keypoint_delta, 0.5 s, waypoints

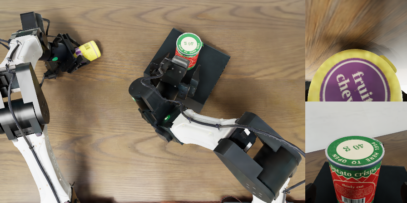R 82 752 379, 43 16 89, 90 -3 -43, 89. L -226 881 472, 55 77 32, -51 0 86, 59. Camera 913, 0 94 33, 100 0 0

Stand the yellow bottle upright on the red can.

R497498482503498502508499493 L500500500503500495498500504
